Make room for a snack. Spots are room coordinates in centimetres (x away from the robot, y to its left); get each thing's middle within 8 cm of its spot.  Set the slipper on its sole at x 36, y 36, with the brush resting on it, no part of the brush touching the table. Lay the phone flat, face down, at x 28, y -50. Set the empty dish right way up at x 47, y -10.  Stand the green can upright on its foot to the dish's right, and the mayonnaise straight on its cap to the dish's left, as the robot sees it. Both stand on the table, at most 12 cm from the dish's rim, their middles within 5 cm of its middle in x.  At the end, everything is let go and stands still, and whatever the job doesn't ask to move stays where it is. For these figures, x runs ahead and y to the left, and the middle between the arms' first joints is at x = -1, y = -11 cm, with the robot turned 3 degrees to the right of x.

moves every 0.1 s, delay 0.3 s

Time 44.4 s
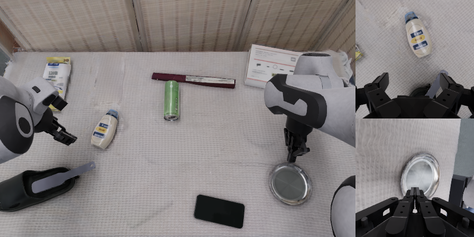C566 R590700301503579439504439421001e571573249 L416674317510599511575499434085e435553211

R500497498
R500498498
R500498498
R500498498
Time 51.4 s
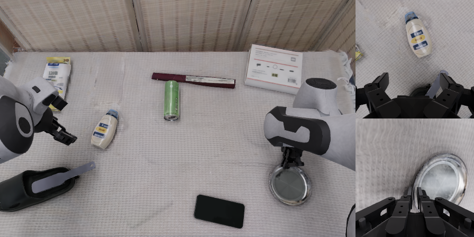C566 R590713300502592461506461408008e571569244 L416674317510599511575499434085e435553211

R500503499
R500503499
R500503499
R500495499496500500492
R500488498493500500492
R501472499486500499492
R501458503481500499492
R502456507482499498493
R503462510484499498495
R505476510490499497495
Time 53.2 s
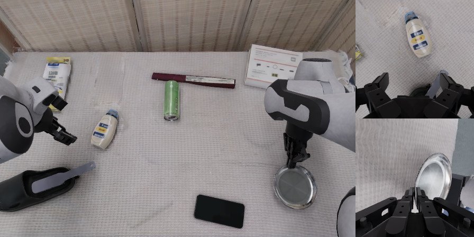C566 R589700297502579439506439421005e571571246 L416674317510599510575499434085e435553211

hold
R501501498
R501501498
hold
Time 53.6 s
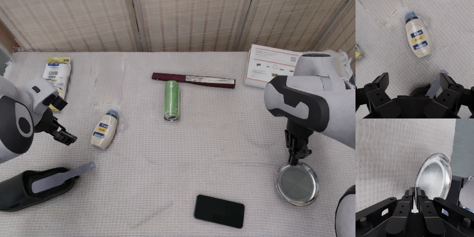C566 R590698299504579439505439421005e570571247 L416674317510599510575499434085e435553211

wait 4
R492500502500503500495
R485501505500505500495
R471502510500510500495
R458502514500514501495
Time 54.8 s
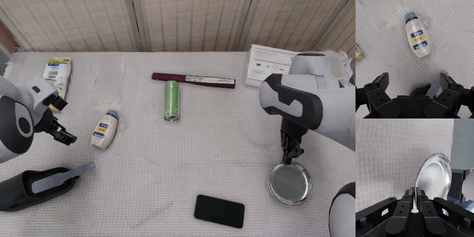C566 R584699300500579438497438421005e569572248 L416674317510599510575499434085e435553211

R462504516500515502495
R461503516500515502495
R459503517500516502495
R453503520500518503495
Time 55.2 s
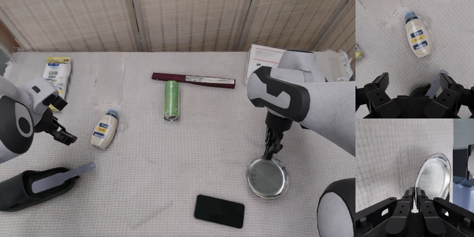C566 R570700304491579440484439422005e567573250 L416674317510599510575499434085e435553211

R462503517500514502495
R460504518501515502495
R458504520501516502495
R452505522501519502495
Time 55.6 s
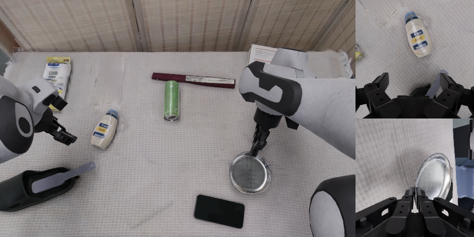C566 R559700307482579441474439426005e565574251 L416674317510599510575499434085e435553211

R462505520502515502495
R461506521502515501495
R459506522502516501495
R453506524502519501495
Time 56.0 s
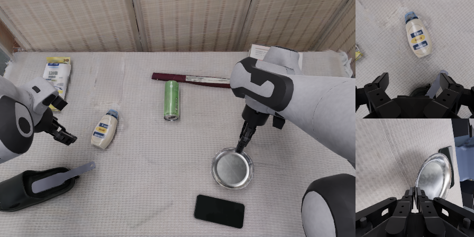C566 R547700310474578443464438430005e563575252 L416674317510599510575499434085e435553211

R462505520502515501495
R461505521502515501495
R459505522502517501495
R454505525502519502495
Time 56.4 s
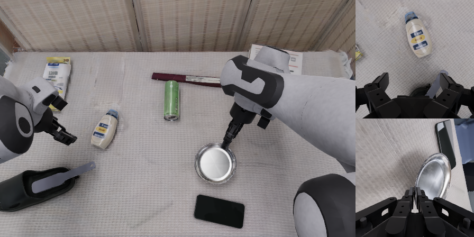C566 R536701314467578447455438436005e561576253 L416674317510599510575499434085e435553211

R463505521502515502495
R462506521502516501495
R463508521502516501495
R462508522502517501495
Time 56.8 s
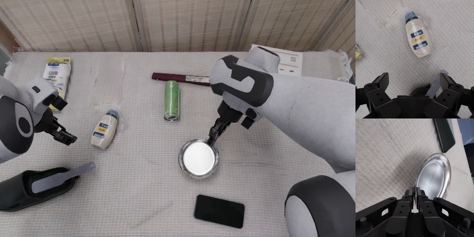C566 R525702317460579453446438442005e559577254 L416674317510599510575499434085e435553211

R470507518502513501495
R478512515502510501495
R485515513502508502495
R489518513502508502495
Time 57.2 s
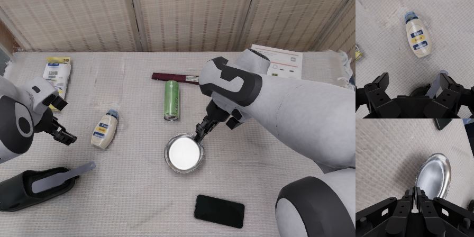C566 R515704320455579458439439449005e556578254 L416674317510599510575499434085e435553211

R491518512502507502495
R491515512502506502495
R491510512502505502495
R492509511502505502495
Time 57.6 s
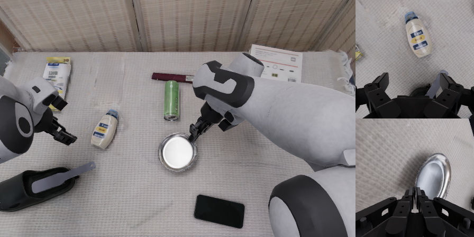C566 R511707321453579461437439452005e555580256 L416674317510599510575499434085e435553211

R493508511502504502495
R494510511502504501495
R494511510502504501495
R495510510502504501495
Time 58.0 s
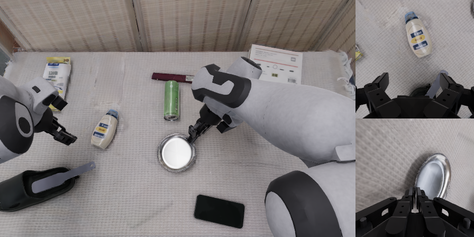C566 R510711322452579461436439453005e555582257 L416674317510599510575499434085e435553211

R495510510502504501495
R495509510502504501495
R495508510502504501495
R495508510502504501495
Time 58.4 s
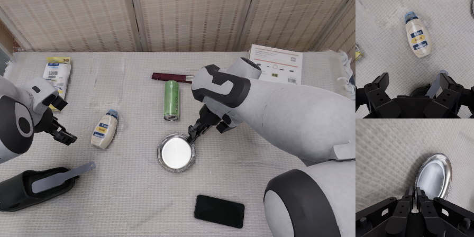C566 R510711322452579461436438454005e555582258 L416674317510599510575499434085e435553211

R495508509502504501495
R496508509502503501495
R498506507502502501495
R500504505
R501504504
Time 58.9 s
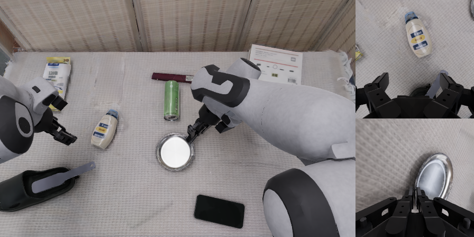C566 R509712323451579462436438454005e555583258 L416674317510599510575499434085e435553211

R502503503
R502503502
R502503502
R502503502501501500514
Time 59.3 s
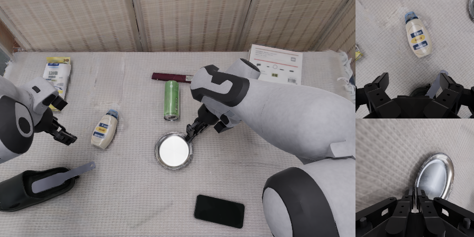C566 R508713324450578463436438455005e555584259 L416674317510599510575499434085e435553211

R502503502501501500512
R502503501501501500510
R502501500
R502498498
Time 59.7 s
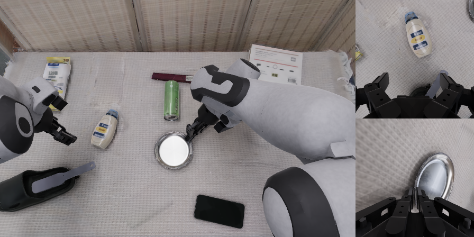C566 R508713324450579464436438455010e555584259 L416674317510599510575499434085e435553211

R502496498
R502496498
R502496498
R502496498
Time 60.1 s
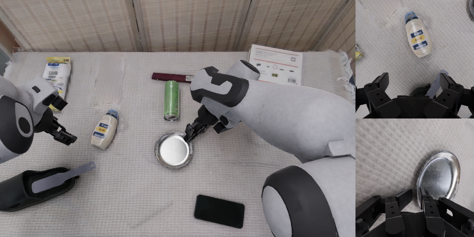C566 R508715325450579465435439455016e555584259 L416674317510599510575499434085e435553211

R502496498
R502496498
R507489501 L503504501500498500500
R512481504 L505509503501496499500
R521470507 L510517505502492499500
R529461509501499501500 L514523508503488499500
R535453508501498502500 L517529510504485499500
R528459501500497502500 L514524507503487499500
R531460494502496504500 L516525507503486499500
R535463488504496505500 L518527508504484499500
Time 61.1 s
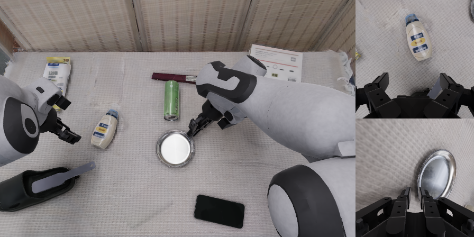C566 R512711329448579468434439455016e557583259 L418677319511599512578499438085e435554214

R539464484506496507500 L521530510505482499500
R544462479507497508500 L522532509505482499500
R544460477508498510500 L522533509505482499500
R543459476509498511500 L520532509505482499500
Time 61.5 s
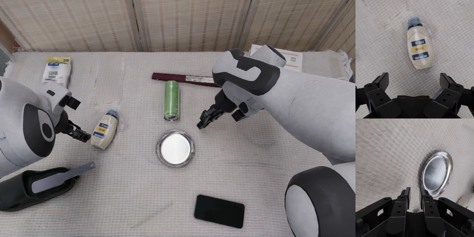C566 R521703333446579472436439453016e562580256 L422684321511598516585499448085e435555219

R529466477506498509500 L514524507504486499500
R527466476507498509540 L511520505503489500500
R527466477507498509540 L508518504503491500500
R531464477509498510540 L507518505503491500500
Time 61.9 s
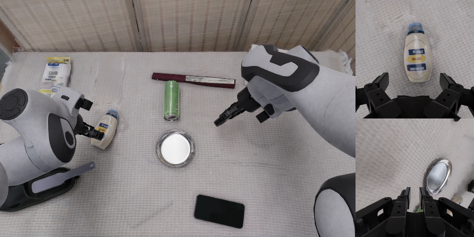C566 R535696333440577479440439448016e568575251 L428693324510597521592499461085e435558226

R525468478507498509540 L506514504503493500500
R527466478507498509540 L505510503502495500500
R528465479508498510540 L504505502502496501500
R531463479509498511532 L503502503502496501500
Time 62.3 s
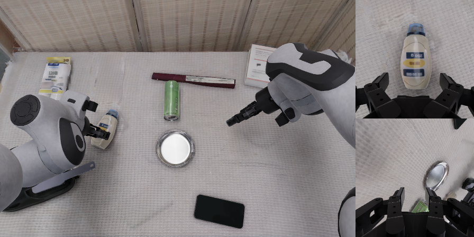C566 R545691332435574485444439443040e572571247 L430698325509597523594499467085e435560230

R523468480507498509524 L503500503502497501500
R522469480507499509516 L502500503502497501500
R517470481506498509508
R515471482506498508500
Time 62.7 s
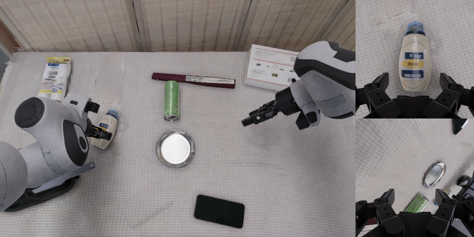C566 R556686331429570491448440439073e576569243 L431700326509597523595499469085e435561232

R513472483506498508500 L499502498
R510474484505498507500 L499501498
R507475484505498507500 L499500498
R501478485503497505500 L499500498
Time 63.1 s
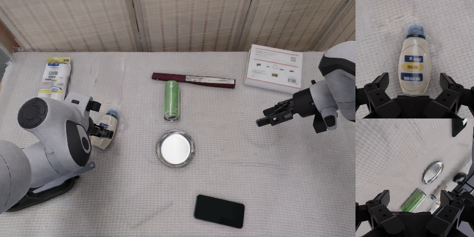C566 R564682329425567496451441436085e579568241 L432700327508597525596500471085e436561232

R500479486503497505500
R499479487503497505500
R500479487503498505500
R502478487503498505500
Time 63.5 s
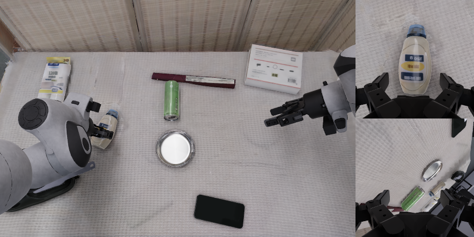C566 R568679329423564498452442434084e581567240 L431700326507597525596500471085e436561233

R503478487503498505500
R501479487502498505500
R498480488502498505500
R496481488502497504500
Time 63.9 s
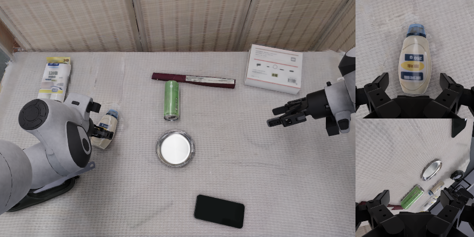C566 R570678328423563500453442433084e581567239 L431700326507597525596500471085e436561233

R494482489502497504500
R494482489501497504500
R494482489501497504500
R496485491501498503500
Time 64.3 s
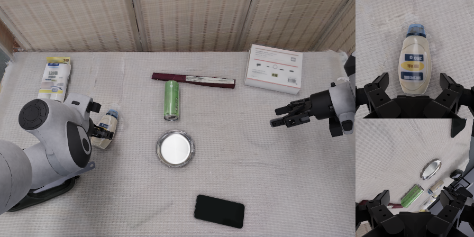C566 R571678328422562500454442433084e582567239 L431700326507597525596500471085e436561233

R497489493
R497495495
R497500496
R498503498
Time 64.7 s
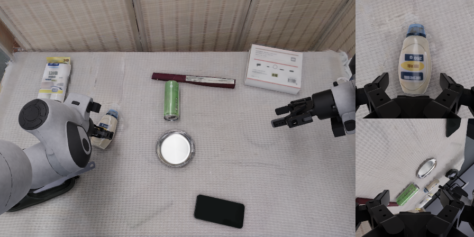C566 R570674326420560499457441431084e582566238 L431700326507597525596500471085e436561233

R499504499
R500503501
R501502502
R501501503
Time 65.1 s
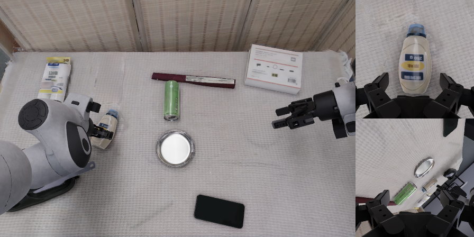C566 R570673325419559499458441431084e581565236 L431700326507597525596500471085e436561232

R501501503
R501501503
R501501503
R501501503
R501501503
R501501503
R501501503
R501501502
R501501502
R501502501
hold
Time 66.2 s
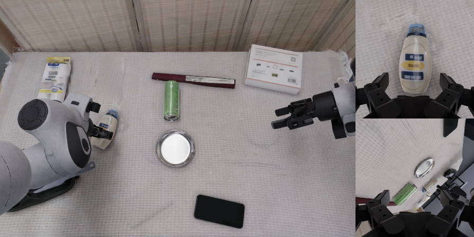C566 R569673325420559499458441431084e581565236 L431700326507597525596500471085e436561232

hold
L501504501
L501509503
L502518505
L503528508
L503536512
L504541516
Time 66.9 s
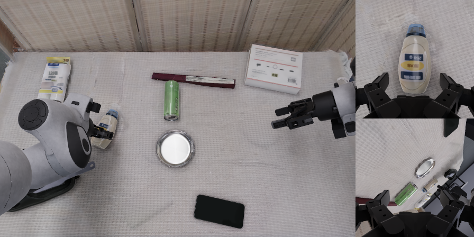C566 R570673325420560499457441431084e581565237 L431700326507597524596500471085e435561233

L503537517
L502532518
L501522516
L499514514
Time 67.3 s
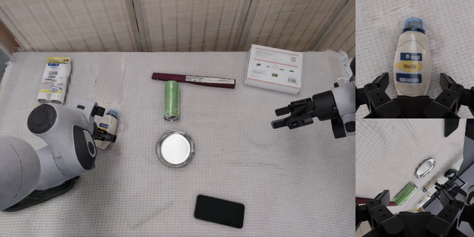C566 R570673325420560499457441431084e581565237 L433708326507597524596500471085e435564238

L499508512
L499506510
L499505509501500499460
L499506508501501499460
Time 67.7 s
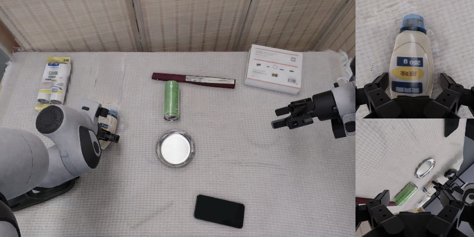C566 R570673325420560499457441431084e581565237 L433713328507597523596500471085e434568243

L499506507501501500460
L499506505501501500460
L500505503500501500460
L500505502500501500460
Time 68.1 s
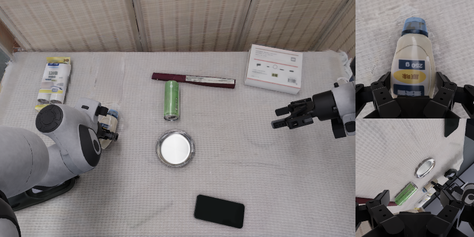C566 R570673325420560499457441431084e581565237 L433713329508597524596500471069e433568244

L500505502500501500460
L500505501
L500505501
L500505500
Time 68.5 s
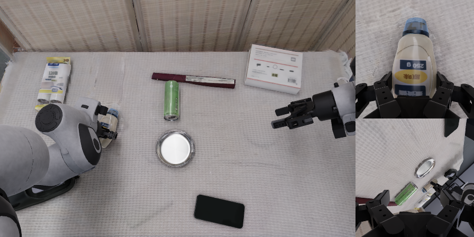C566 R570673325420560499457441431084e581565237 L433713330508597525596500471066e433569244

L500505500
L500496500
L500488499
L500469498
L500451497
L500444496
L501442495
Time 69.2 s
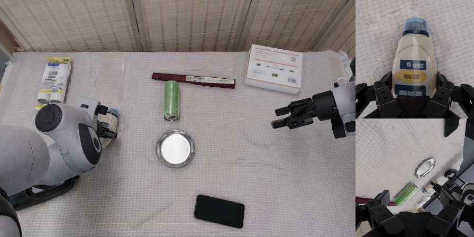C566 R570673325420560499457441431084e581565237 L433713330508596525596500471066e433568244

L502455492
L502470489
L501483486
L501489485498498501490
